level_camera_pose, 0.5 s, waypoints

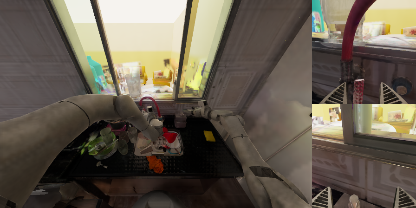R 310 504 683, -34 42 84, 92 0 38, 99. L -103 523 689, -34 26 91, 94 0 35, 49. Base. Camera 743, 0 55 84, 100 0 0
R578626421466542584592500538099 L474631422466526591594500535049 B500500500

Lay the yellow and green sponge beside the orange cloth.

R578626421466542584592500538100 L450603401495556583600502504050
